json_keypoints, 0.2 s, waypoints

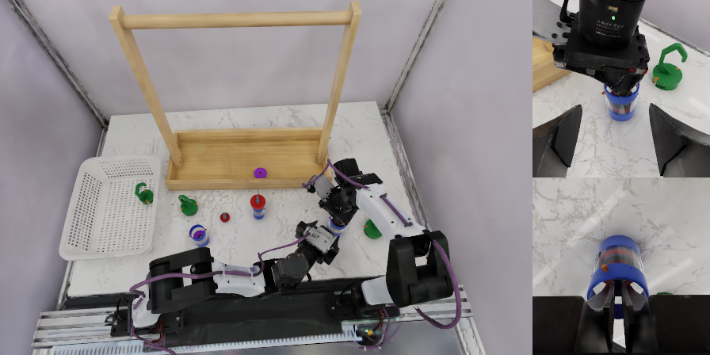R 245 -268 70, 15 19 -97, 75 -66 -1, 7. L 189 -211 135, 74 -67 -5, -68 -74 -1, 68. Camera -105 -36 965, 50 -2 -87, -6 -100 -1
{"right": {"points": [226.8, -290.1, 185.9, 235.2, -258.6, 69.7, 255.4, -276.5, 69.4]}, "left": {"points": [100.3, -130.2, 140.5, 158.9, -243.6, 134.0, 218.6, -178.4, 135.2]}}

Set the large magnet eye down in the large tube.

{"right": {"points": [225.4, -290.5, 195.1, 236.6, -261.6, 78.7, 251.5, -274.9, 78.6]}, "left": {"points": [100.3, -130.2, 140.4, 158.9, -243.7, 134.2, 218.6, -178.5, 135.3]}}
